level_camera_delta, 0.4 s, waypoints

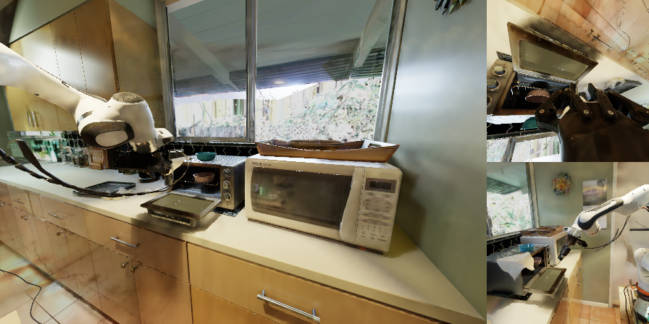R -361 180 660, -14 81 57, -99 -10 -9, 41. Camera 411, 0 18 98, 100 0 0

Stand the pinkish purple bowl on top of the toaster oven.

R569499574541499481499
